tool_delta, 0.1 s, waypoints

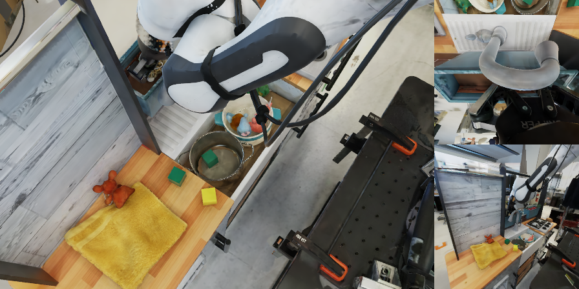R -132 693 442, -25 95 19, -56 2 -83, 54. Camera 948, 0 93 36, 100 0 0

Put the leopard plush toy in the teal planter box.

R498501502500500500461
